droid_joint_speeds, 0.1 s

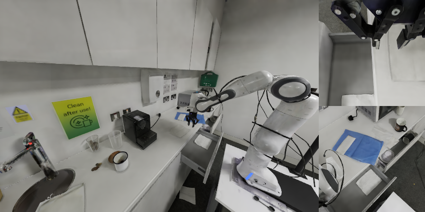R joints -10 -9 9 -137 2 130 -88, 482 -12 103, 3 -1 -100, 100 -8 3, 39. Camera 220 784 605, 61 -71 -35, -76 -65 0

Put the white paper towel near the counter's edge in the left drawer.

[0.04, 0.11, 0.02, 0.11, 0.00, -0.01, 0.06, 0.55]
